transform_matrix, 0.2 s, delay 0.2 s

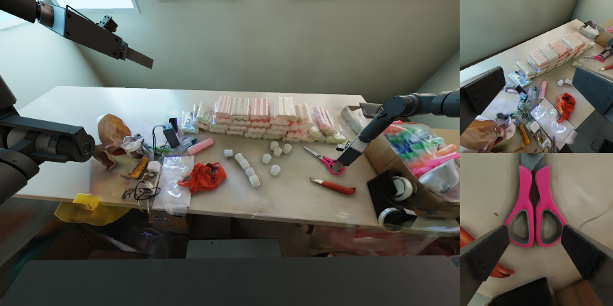R 522 -491 39, 0 0 -100, 66 -75 0, 63. L 618 256 450, 58 -49 -65, -65 -76 0, 86. Base. Head 0 52. Camera 150 1 613, 61 1 -79, -1 -100 -2
right matrix: 0.752 0.659 -0.004 0.522 0.659 -0.752 -0.003 -0.491 -0.005 0.000 -1.000 0.039; gripper: 0.063
left matrix: 0.500 -0.645 0.578 0.618 -0.420 -0.764 -0.490 0.256 0.758 0.002 -0.653 0.450; gripper: 0.086
base: 0.000 0.000 0.000
head: 0.000 0.906

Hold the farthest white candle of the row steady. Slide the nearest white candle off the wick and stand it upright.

right matrix: 0.750 0.661 -0.003 0.522 0.661 -0.750 0.000 -0.490 -0.002 -0.002 -1.000 0.061; gripper: 0.061
left matrix: 0.501 -0.644 0.578 0.618 -0.420 -0.765 -0.489 0.256 0.757 0.002 -0.654 0.450
